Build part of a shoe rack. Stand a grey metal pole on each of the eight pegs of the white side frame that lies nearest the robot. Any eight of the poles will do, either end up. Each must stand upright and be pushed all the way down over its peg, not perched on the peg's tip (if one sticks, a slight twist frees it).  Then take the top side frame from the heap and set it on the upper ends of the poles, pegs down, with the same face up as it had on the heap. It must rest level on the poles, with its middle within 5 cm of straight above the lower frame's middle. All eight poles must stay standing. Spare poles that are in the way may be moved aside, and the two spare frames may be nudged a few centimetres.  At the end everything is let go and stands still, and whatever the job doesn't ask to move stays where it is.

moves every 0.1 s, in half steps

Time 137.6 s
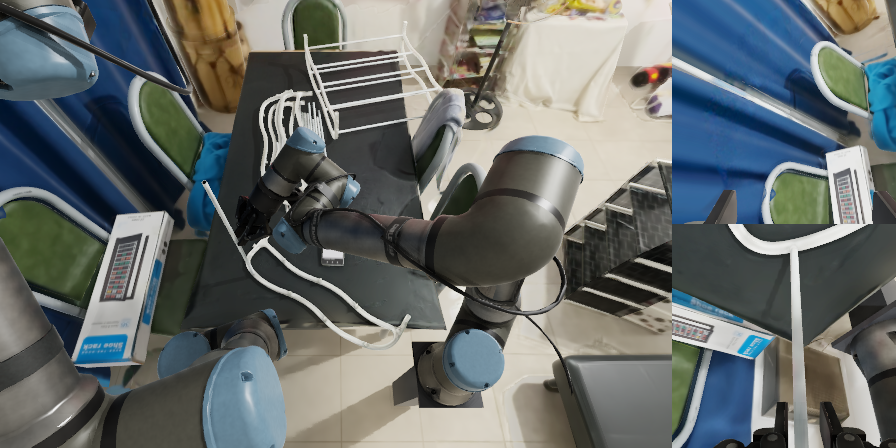C559 R434688350442571459558500418025 L394560367446565553578563502087

R573404552
R573404552
R571406551
R573404550
R545438531
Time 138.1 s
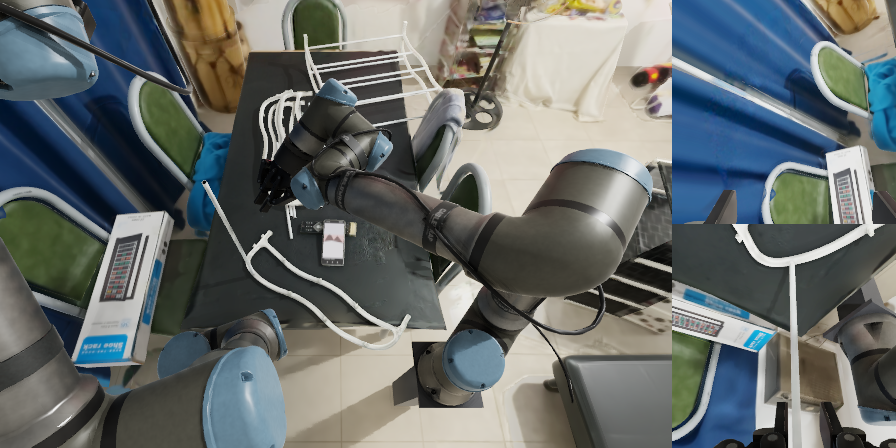C559 R452665362442571460557500418025 L394560367446565553578563502087

R519470514
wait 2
R498502506502500501500
R496512522510498501500
R493530546520494502500
R490548572531490502500
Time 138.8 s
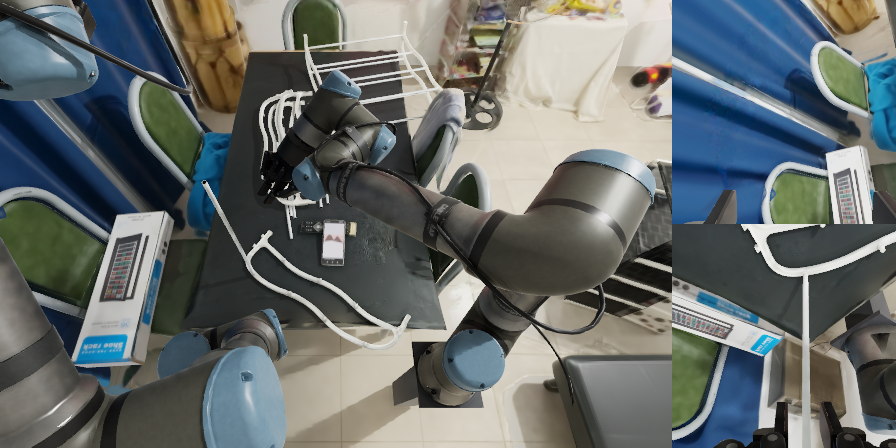C559 R452666368442573464559507420025 L394560367446565553578563502087

R490564595539488503500
R490576616548486501500
R493586635554482499500
R497592651559480496500
R503598665564478493500
